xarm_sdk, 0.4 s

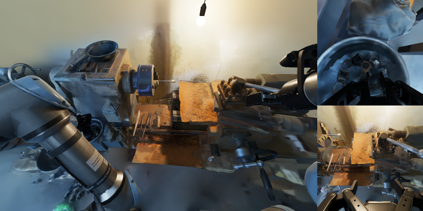R 370 -311 412, 49 0 -87, 0 -100 0, 88. L 462 539 -101, -5 -20 -98, -92 -36 12, 28. Camera 89 -2 748, 61 6 -79, 6 -100 -3
right.set_servo_cartesian([369.9, -311.3, 412.2, 180.0, -29.1, 0.0])
right.set_gripper_position(850)
left.set_servo_cartesian([462.3, 538.6, -100.7, 172.8, -9.7, -67.5])
left.set_gripper_position(271)

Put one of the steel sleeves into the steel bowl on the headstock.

left.set_servo_cartesian([458.5, 544.9, -67.7, 172.7, -9.6, -67.6])
left.set_gripper_position(3)
